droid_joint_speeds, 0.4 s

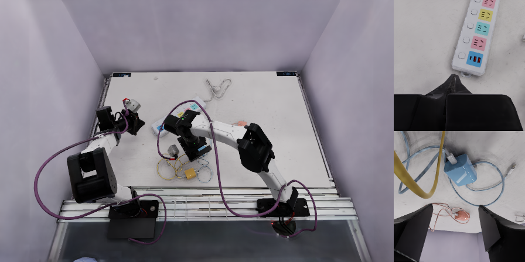R joints 59 128 112 -77 8 -61, 260 16 88, 10 -12 -99, 86 50 3, 69. L joints 16 82 40 3 46 29, 365 291 117, 71 -55 -44, -60 -80 2, 0. Camera -182 25 946, 51 2 -86, -1 -100 -2

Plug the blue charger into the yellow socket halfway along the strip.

[0.00, -0.01, -0.28, 0.29, 0.01, -0.58, 0.16, 0.00, 0.00, 0.00, 0.00, 0.00, 0.00, 1.00]
